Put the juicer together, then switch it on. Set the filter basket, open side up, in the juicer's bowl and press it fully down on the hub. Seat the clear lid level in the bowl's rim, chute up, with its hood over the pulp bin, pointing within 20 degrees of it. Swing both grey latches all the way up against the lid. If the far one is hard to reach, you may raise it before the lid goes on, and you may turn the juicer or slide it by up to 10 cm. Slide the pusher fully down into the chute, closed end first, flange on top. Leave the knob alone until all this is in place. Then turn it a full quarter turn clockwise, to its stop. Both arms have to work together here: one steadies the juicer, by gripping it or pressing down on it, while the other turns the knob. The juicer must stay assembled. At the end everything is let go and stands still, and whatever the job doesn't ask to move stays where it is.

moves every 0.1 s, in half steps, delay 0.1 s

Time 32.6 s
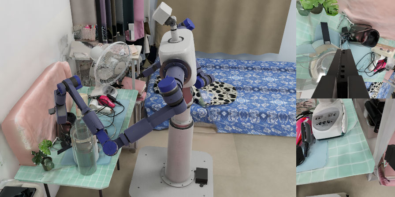C534 R483806774417556507523523594082e602771706 L386754581474588541476453585000e461745513 E500554

hold
L498516502502502500500e506508497
L494552511510504498500e521526493
L491600518521506495500e542548485
L490638516527504494500e562562480
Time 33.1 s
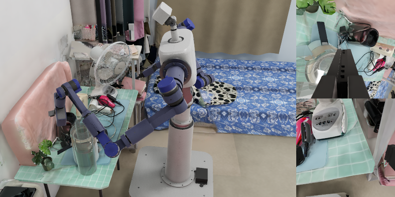C534 R483806774417556507523523594082e602771706 L385761583475585547478448583000e464749512 E500554

L492658503529498493500e573566477
L498662488528494496500e579562476
L503654477522490499500e579552476
L508626472514488500500e566538480
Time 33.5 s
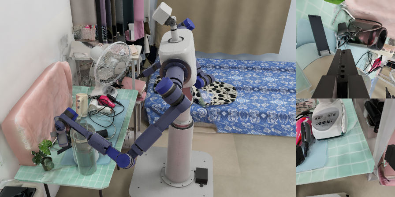C534 R483806774417556507524523594082e602771706 L383792583476574563477433571000e478761507 E500554

L508580476508492501500e543522487
L504534489e517508495
L501508496
hold
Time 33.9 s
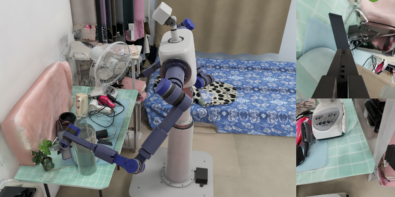C534 R483806774417556507523523594082e602771706 L385806579473571565474429566000e486766505 E500554

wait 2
L495532507e498510512
L485604522e496530539
L489662532e499544561
L500638528e502538552
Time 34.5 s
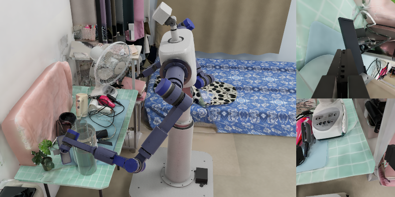C534 R482806774417556507523523594082e602771706 L382820581472571565474429566000e486768509 E500554

L504564516e502516524
L501512504
hold
hold
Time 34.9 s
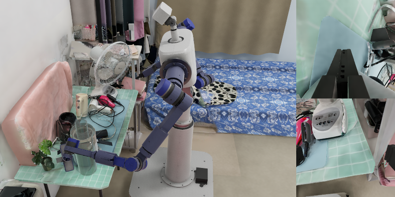C534 R483806774417556507523523594082e602771706 L383833584473571565473430566000e486773515 E500554

hold
L495484521
L490468540
L489460532500504500500
L492458517500506500500
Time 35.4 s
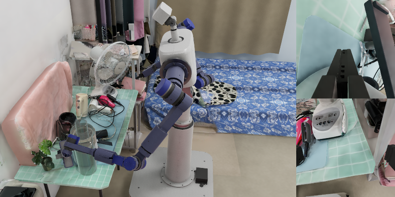C534 R482806774417556507523523594082e602771706 L382830588473571565473429566000e485772515 E500554

L493454509500508500500
L494454503500508500500
L494454501500508500500
L496456501500508500500
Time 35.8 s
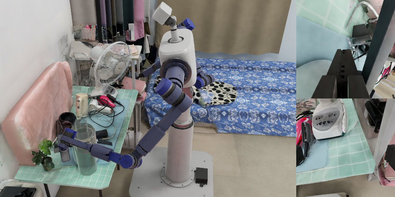C534 R482806774417556507523523594082e602771706 L380820590478571567477430567000e480769516 E500554

L498458502500506500500
L500462502500506500500
L502464500
L502464500500504500500
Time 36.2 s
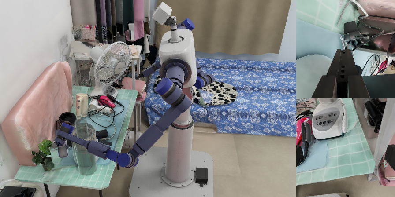C534 R482806774417556507523523594082e602771706 L380813591481571567480430568000e477766515 E500554

L506468501500506500500
L509470503
L513476504
L517480504
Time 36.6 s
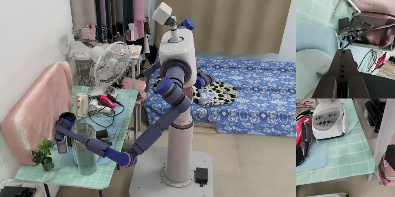C534 R482806774417556507523523594082e602771706 L381806591483571568483430569000e476764514 E500554

L515482504
L512486502
L510488502
L509490503
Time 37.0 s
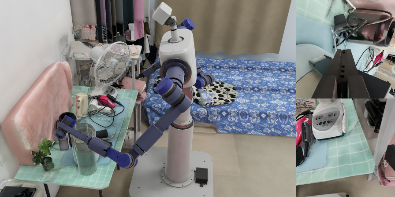C534 R483806774417556507523523594082e602771706 L384801592483571568483430569000e477764512 E500554

L504496499
L502500498
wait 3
L502500502
L504500501
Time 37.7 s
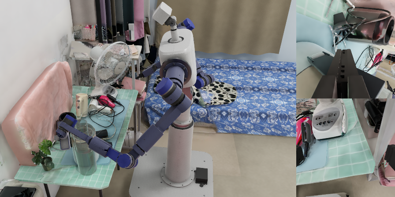C534 R483806774417556507523523594082e602771706 L385800593483571568483430569000e478764511 E500554

L504502501
L504502501
L506500501
L506500499
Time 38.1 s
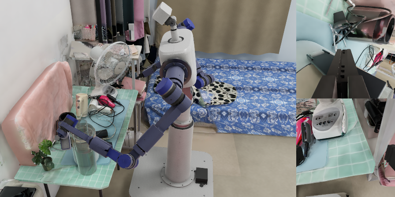C534 R483806774417556507523523594082e602771706 L386800593483571568483430569000e478764511 E500554

L504500501
L504502501
L504500501
L500500500
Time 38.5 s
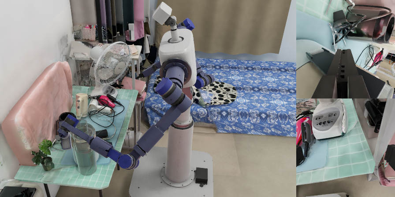C534 R483806774417556507523523594082e602771706 L387800593482571568483430569000e479764510 E500554

L500500500
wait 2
L495488495
L490474489
L497454478496498503500
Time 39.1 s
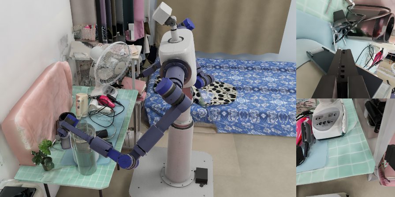C534 R483806774417556507523523594082e602771706 L387799592483571568483430569000e479763510 E500554

L505440469494496503500
L522432458487494506500
L535432450481490507500
L552438456476488512500
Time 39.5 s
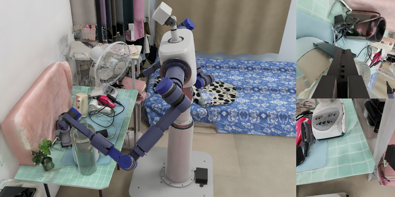C534 R483806774417556507523523594082e602771706 L389786586478575562482434573000e479759504 E500554

L564442466474488514500
L572448481472488516500
L576448492471486519500
L579448498470486519500
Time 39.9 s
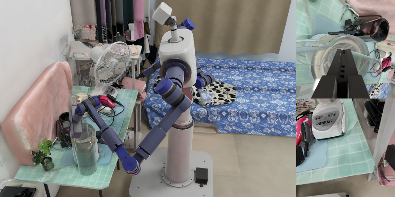C534 R483806774417556507523523594082e602771706 L403773580465582544480447582000e484753495 E500554

L579448498472486518500
L544470499485494510500
L510490500
hold
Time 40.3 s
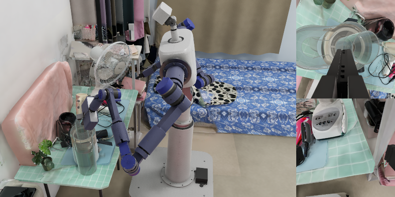C534 R483806774417556507523523594082e602771706 L415765580454584529478457588000e483750493 E500554

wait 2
L503506504e501506504
L512520512496500501500e500520514
L524540523494500499500e503540530
L538554535494500499500e507558543
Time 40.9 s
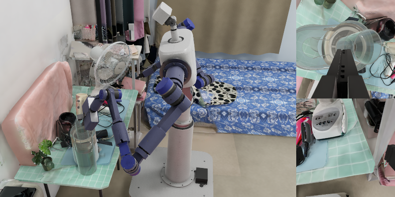C534 R483806774417556507523523594082e602771706 L416768581454584527478459589000e483753496 E500554

L549560543494500499500e517572556
L560562549496498499500e526584567
L571558552498494498500e540590577
L579550551502492498500e555592585
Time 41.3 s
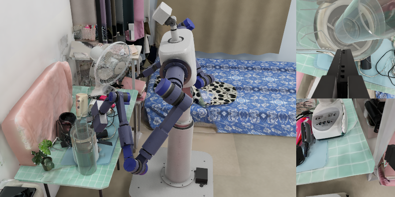C534 R483806774417556507523523594082e602771706 L425778589454585524477463590000e486766506 E500554

L582540546506488497500e570588588
L585530540508482497500e580580589
L583520530509480495500e586568588
L578512522511480492500e589556581
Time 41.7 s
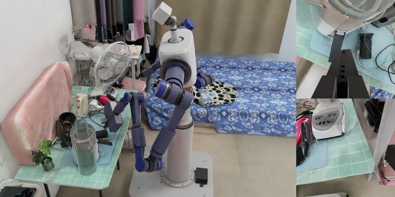C534 R483806774417556507523523594082e602771706 L443787599452585521467461586000e501785526 E500554

L569508512511478492500e584542572
L559504505511478492500e574530559
L545502501507484493500e555520544
L527502502503490495500e533510527
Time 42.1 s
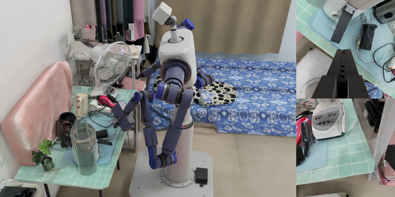C534 R483806774417556507523523594082e602771706 L456788600453586520452457577000e516793539 E500554

L510502502e514504510
hold
hold
hold
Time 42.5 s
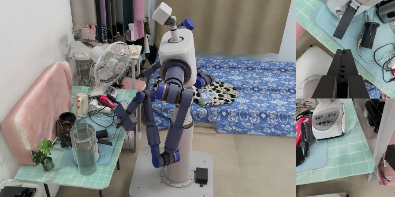C534 R483806774417556507523523594082e602771706 L459788601454587519449457575000e520794542 E500554

hold
L498506500498500500500e500500498
L491526505488500502500e497498494
L485552510475498506500e491496493
L482572513463498512500e489496492
L482582513456500519500e488494490
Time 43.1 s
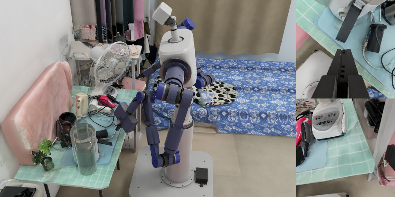C534 R483806774417556507523523594082e602771706 L457796602451587508450465579000e519794541 E500554

L486584512452506528500e488494488
L492582513451512534500e488494488
L498572514453516536500e489496492
L504560516457520537500e491496493
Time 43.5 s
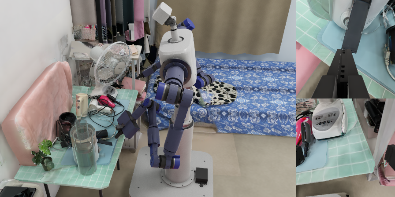C534 R483806774417556507523523594082e602771706 L455813605434573483460485590000e516793539 E500554

L511546517465522534500e493496493
L512534514474520526500e495498495
L507520507484512517500e497498496
L502508502495504507500e500500498
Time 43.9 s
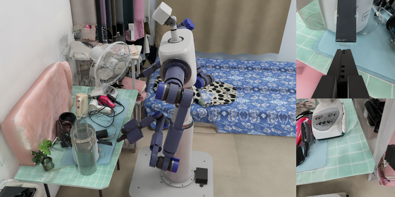C534 R483806774417556507523523594082e602771706 L457822609417552479475500597000e515792538 E500554

hold
hold
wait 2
L492524499e498500498
L475572496e495498493
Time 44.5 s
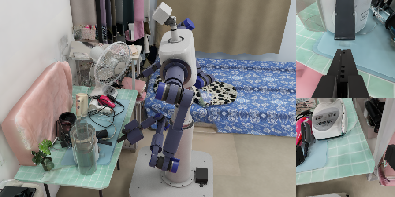C534 R483806774417556507523523594082e602771706 L457822609416550479476500597000e515792538 E500554

L470582490e495496491
L485542492e497498494
L498508498
hold
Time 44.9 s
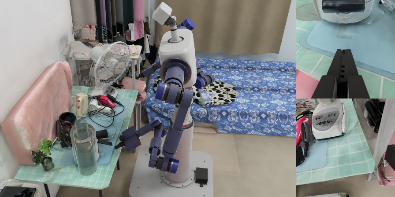C534 R483806774417556507523523594082e602771706 L452835608416550479476501597000e514792536 E500554

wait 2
L481484495
L462466490
L472456492
L491456497
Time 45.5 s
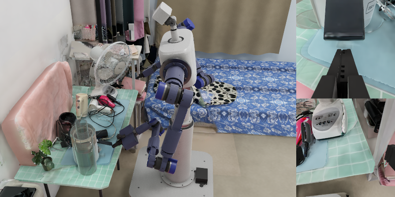C534 R483806774417556507523523594082e602771706 L448830607416550479476500597000e512791535 E500554

L504454501
L507452503
L502452500
L498452498
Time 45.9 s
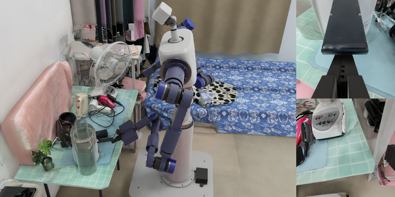C534 R483806774417556507523523594082e602771706 L448820607416550479476500597000e510791535 E500554

L490454498
L483458496
L477464493
L473468494
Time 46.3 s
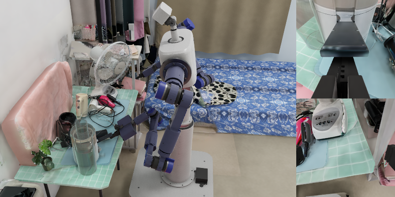C534 R483806774417556507523523594082e602771706 L446811606416550479476500597000e508790536 E500554

L471472494
L471474492
L471478492
L471480492
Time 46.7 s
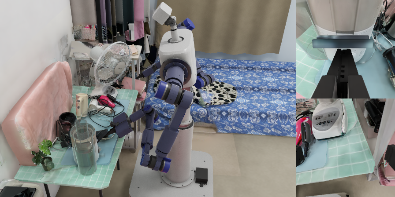C534 R483806774417556507523523594082e602771706 L440805605416550479476500597000e504789536 E500554

L472482492
L475484494
L479486495
L481486495
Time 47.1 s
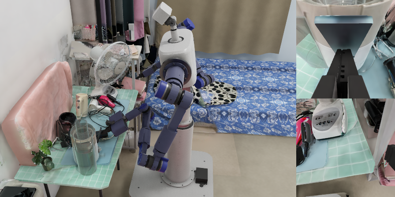C534 R483806774417556507523523594082e602771706 L434802603416550479476500597000e501788535 E500554

L485490496
L488492498
L494494499
hold
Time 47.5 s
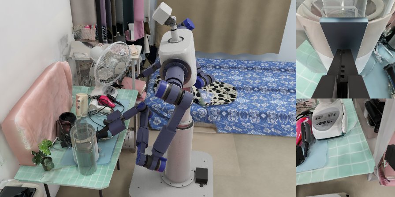C534 R483806774417556507523523594082e602771706 L432800603416550479476500597000e499787535 E500554

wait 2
L498500500
L498502498
L498502498
L496500499
L496500499
L496500499
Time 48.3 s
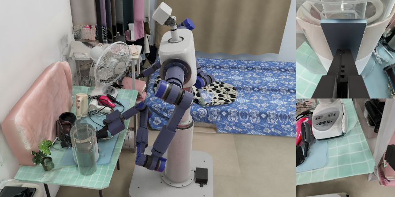C534 R483806774417556507523523594082e602771706 L431799603416550479476500597000e498787535 E500554

L496500499
L496500499
L496500499
L496500499
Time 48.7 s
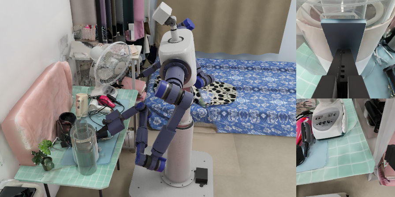C534 R483806774417556507523523594082e602771706 L430799602416550479476500597000e498787534 E500554

L500500500
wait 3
L504496501500500500540
L511490504500500500540
L514480522501498494540
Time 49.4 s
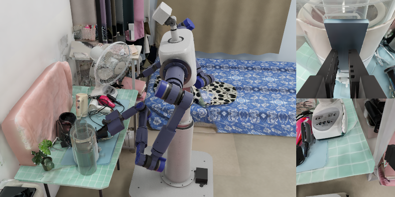C534 R483806774417556507523523594082e602771706 L430799602416550479475500597010e498787534 E500554

L514470540500496488540
L505460560503494479538
L497456571504494475523
L493454576504494473507
